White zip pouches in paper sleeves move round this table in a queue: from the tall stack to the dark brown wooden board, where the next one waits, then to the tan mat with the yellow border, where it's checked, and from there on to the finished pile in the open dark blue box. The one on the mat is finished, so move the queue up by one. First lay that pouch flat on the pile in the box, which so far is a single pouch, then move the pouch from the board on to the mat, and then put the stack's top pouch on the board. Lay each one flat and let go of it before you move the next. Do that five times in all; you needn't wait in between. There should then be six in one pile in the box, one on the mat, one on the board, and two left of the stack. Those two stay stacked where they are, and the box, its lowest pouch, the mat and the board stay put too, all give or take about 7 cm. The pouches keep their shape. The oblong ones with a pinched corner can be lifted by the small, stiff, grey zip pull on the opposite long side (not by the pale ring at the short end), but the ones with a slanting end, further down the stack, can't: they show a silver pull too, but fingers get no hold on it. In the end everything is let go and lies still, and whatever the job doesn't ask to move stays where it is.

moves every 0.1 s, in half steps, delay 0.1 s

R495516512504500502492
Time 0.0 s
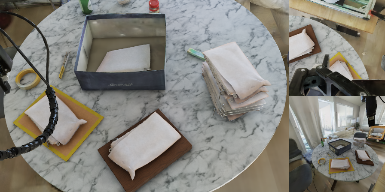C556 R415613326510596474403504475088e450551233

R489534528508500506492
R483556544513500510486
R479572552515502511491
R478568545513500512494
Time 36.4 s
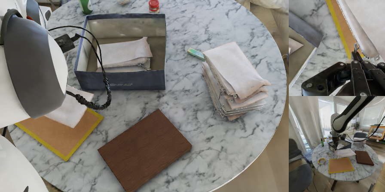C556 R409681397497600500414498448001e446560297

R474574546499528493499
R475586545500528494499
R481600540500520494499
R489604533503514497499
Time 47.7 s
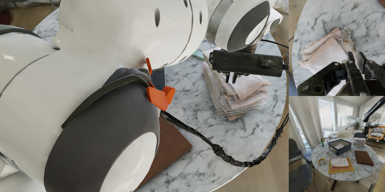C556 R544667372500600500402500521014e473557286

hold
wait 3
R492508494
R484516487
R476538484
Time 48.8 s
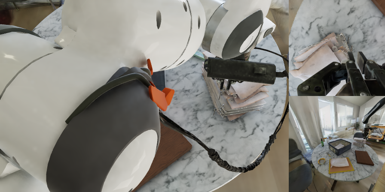C556 R541673369498600498402498520014e473557286

R495540497503504497500
R496536498
R498532501505502496500
R498524501503502495500
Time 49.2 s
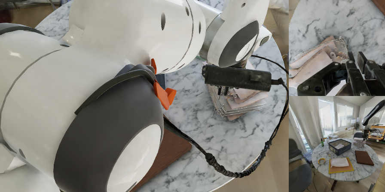C556 R540679369498600498402498521014e473558288

R498522501503502495500
R498522501
R498520501505502496500
R498520501
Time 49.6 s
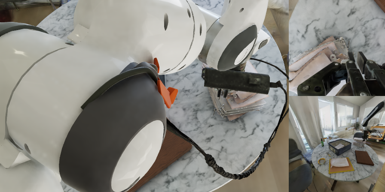C556 R540681369498600498402498521014e474559289

R497520500
R497516500
R497512500
R498508501
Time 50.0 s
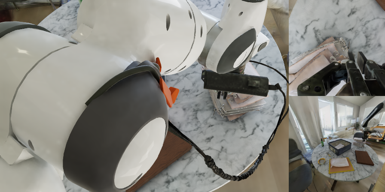C556 R540683369498600498402498521014e474559290

R498506501
R497506500
R496502498
R496500498
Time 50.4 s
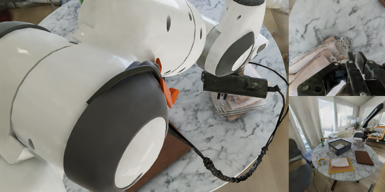C556 R540684369499600500402499521014e474559290

R496496498
R497494500
R497494500
R497494500
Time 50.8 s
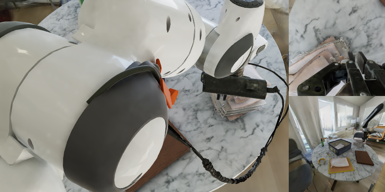C556 R540685369499600500402499521014e474559290

R499496498
hold
hold
hold
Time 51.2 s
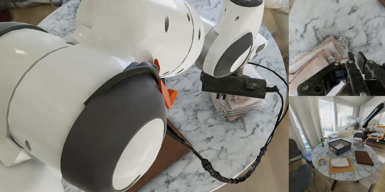C556 R540684369500600500402499521014e474559289

hold
R502500499497500500486
R502500499499500498486
R500500500499500498489
hold
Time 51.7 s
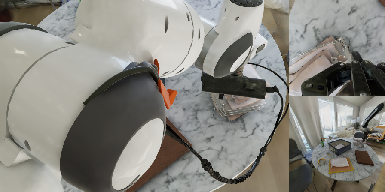C556 R540684369500600500402500522001e474559289

hold
hold
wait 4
R503490497
R503478497
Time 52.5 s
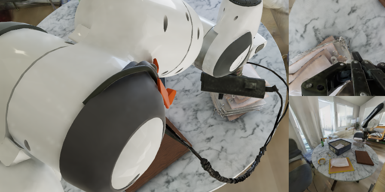C556 R540684369500600500402500522001e474559289

R502454499
R499432498
R499412498
R498400501
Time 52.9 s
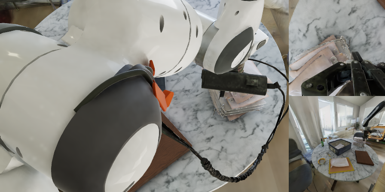C556 R540679369501600500402501521001e473557287

R501424502
R501454502
R501482502
R503496503
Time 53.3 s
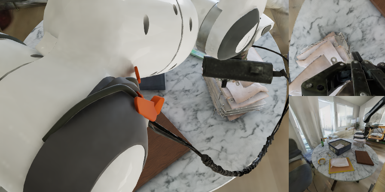C556 R540668369501600501402501522001e470555282

R501500504
R502500506
R502500506
R505500506
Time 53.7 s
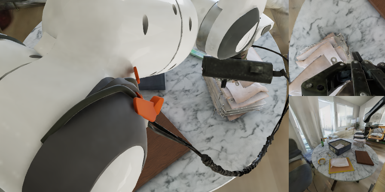C556 R539668368500600500402500522001e470555282

R505500506
R504502505
R503502503
hold
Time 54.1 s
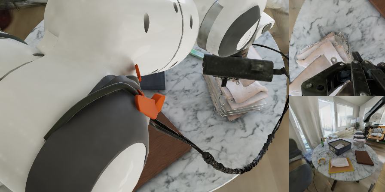C556 R540668369500600500402500521001e470555283

hold
hold
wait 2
R489494496501504502498
R476490494501510502498
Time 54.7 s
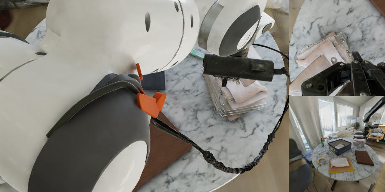C556 R540668369500600500402500522001e470555283

R454490489501518502498
R434488485501526502498
R413494475500534500498
R398498467500538500498
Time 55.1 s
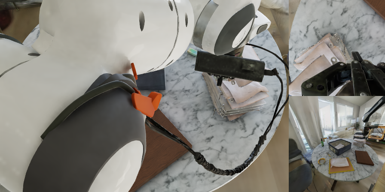C556 R536668370500600499405500531001e469555282

R409498468502532499498
R408500466504534499498
R406504465506536498498
R420506468506532498498
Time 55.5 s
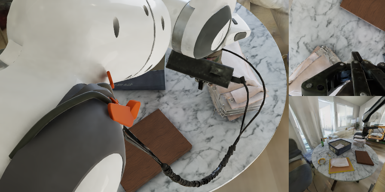C556 R523668367499600497412500548001e465552277

R416508470506532498498
R411508471507536496498
R423506474506532495498
R416508472506534495498
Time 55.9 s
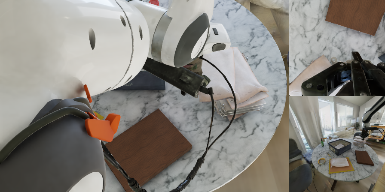C556 R511670364498600497423501563001e461550272

R410508472507536496498
R421506473507530496498
R417508471507532496498
R414508471507536496499
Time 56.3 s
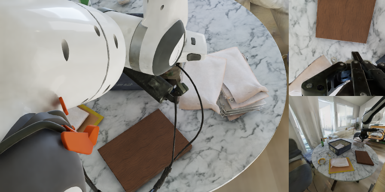C556 R500671362499600497435501576001e458549267

R426506472506532498499
R420508471506534498498
R414508471507538496499
R425508475507532496499
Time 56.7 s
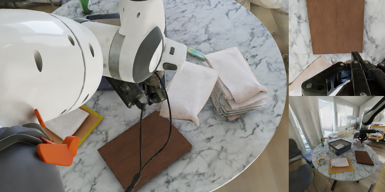C556 R488673359499600496449503586001e455549263

R418512473507534499499
R416514472507536499499
R425514475507534499499
R418522475508534501499
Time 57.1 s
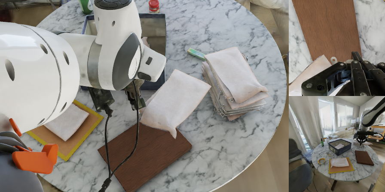C556 R477674356500600496464504593001e452548259

R415530475508536501499
R421532476508534501499
R428546475507532502499
R434558475507532502499
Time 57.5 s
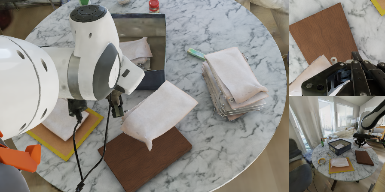C556 R466679354501600497480504598001e450548258

R438568477507530502499
R450584482507524502499
R465590487505516503498
R479582491504510502499
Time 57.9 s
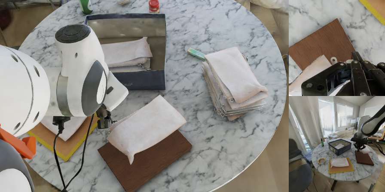C556 R458688352501600498493502600001e449549261

R490574495503506503499
R496562498
R499552498
R503538497
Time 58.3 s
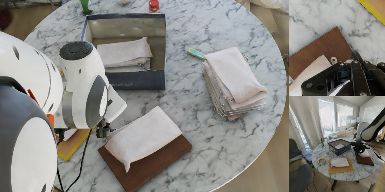C556 R455698351499600498496502600001e451550271

R504532499
R506526498
R507522499
R506516498
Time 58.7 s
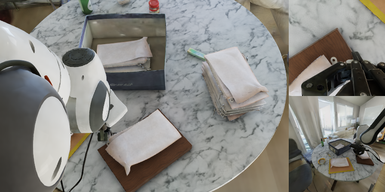C556 R455703351499600498496502600001e453551276

R504516499
R506518500
R506514500
R507514499
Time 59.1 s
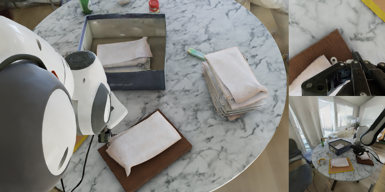C556 R455705351500600498496502600001e453551278

R507512499
R506508500
R506504500
R506502500
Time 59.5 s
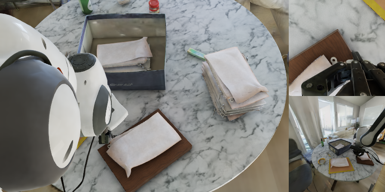C556 R455707351499600497496503600001e454552280

R507500502
R507500502
R504502499
R502502496
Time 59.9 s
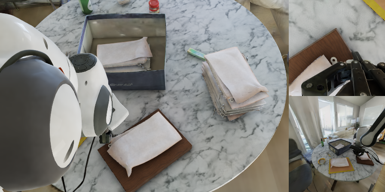C556 R456707352500600499496501600001e454552280

R499502493
R498500494
R499498496
hold
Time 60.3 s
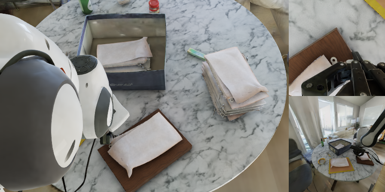C556 R456707351500600499496501600001e454552280

hold
hold
hold
hold
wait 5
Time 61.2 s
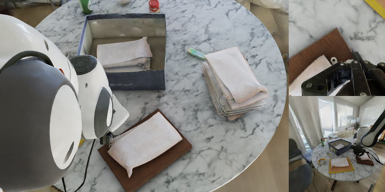C556 R456707351500600500496500600001e454552280

hold
hold
hold
R499502498500502500514
R499502498500502500513
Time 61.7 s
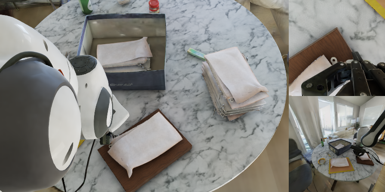C556 R456707351500600500496500600001e454552279

R500502500500500500513
R498500501500500500507
hold
hold
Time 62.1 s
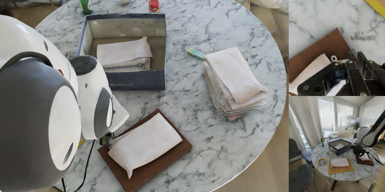C556 R456707351500600500497500600014e454552279

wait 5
R497492500
R496484501
R494466500
R493450498
R482438507498488501500
R472430519498476501500
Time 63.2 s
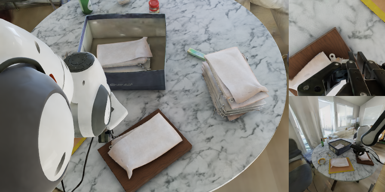C556 R456703352500600500497500600014e453551276

R459436532498460501500
R450444543497452500500
R445458550496446501500
R443468554496444501500
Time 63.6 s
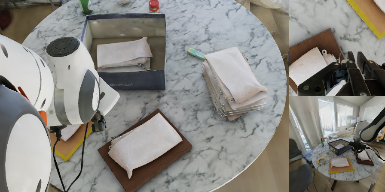C556 R450694356502600502479499598014e450549269

R446476557496442501500
R449482557494440500500
R449488560494440500500
R449492560492440499500
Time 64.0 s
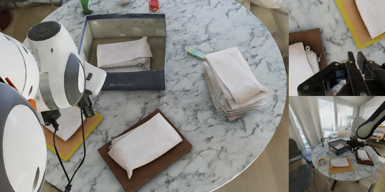C556 R442688364502600503453498588014e449550270

R449494563492440499500
R449496563492440499500
R447496564492440499500
R447498564492440499500
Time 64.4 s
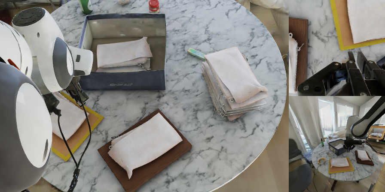C556 R435685371503600503430500571014e449551275

R447498564493440498500
R448498566493440498500
R448498566493440498500
R448498566490440498500
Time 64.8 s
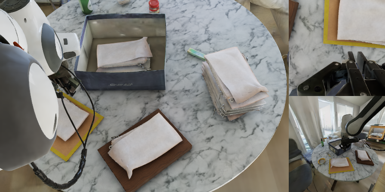C556 R427683380504600504413501549014e449552281

R448500566490440498500
R448502566490440498500
R448508566492442497500
R448512566492442497500
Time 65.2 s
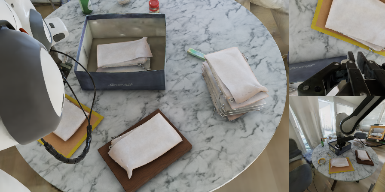C556 R419680388505600504403504522014e448555287

R448518566492440497500
R448524568490440498500
R448538568490440498500
R450550567490442498500
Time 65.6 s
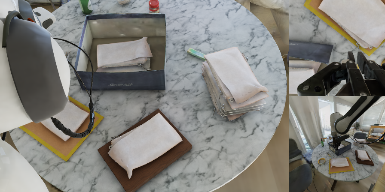C556 R411679395506600505400506494014e448558294

R463548553490458498500
R476558539492470499500
R486560530493480498500
R491560523494484500500
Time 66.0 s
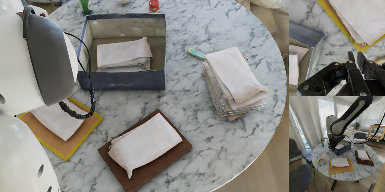C556 R406684401506600504404507475014e447563303

R491556521494486500500
R493552519496488501500
R494546521497488500500
R494542521498490501500
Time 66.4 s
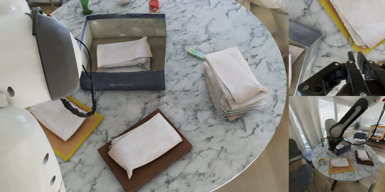C556 R405689402507600502405507470014e447566307

R496542520498490501500
R496542520500490500500
R499542520500490500500
R499536520500492500500
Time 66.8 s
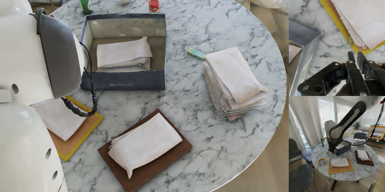C556 R404692403507600502406507468014e447568309

R499530517498494501500
R500526516
R500522516
R502522514
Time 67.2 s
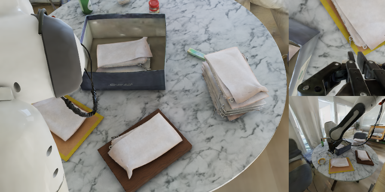C556 R404694403506600502406507467014e447569310

R502522514
R502522511
R499516508
R498508504
